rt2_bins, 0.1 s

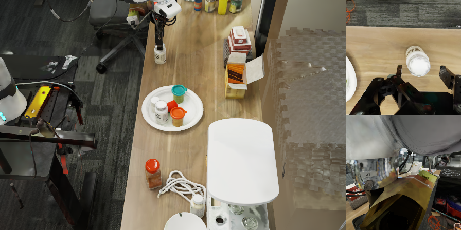R 558 259 96, 0 0 -100, -1 100 0, 62. Camera 684 -959 1147, -4 63 -77, 100 6 0

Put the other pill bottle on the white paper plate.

0 129 128 125 128 128 128 74
